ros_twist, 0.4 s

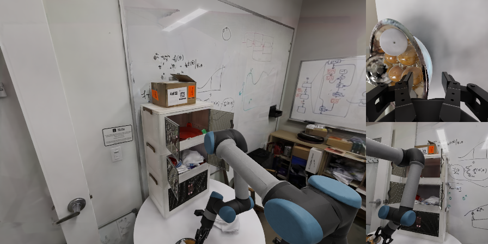R 399 195 72, -15 59 -79, 19 -77 -61, 47. Camera -73 581 1016, 82 -49 -30, -52 -85 -1

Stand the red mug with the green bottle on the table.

twist: {linear: {x: 0.039, y: -0.065, z: 0.126}, angular: {x: -0.01, y: -0.08, z: 0.00}}
gripper: {position: 0.085}
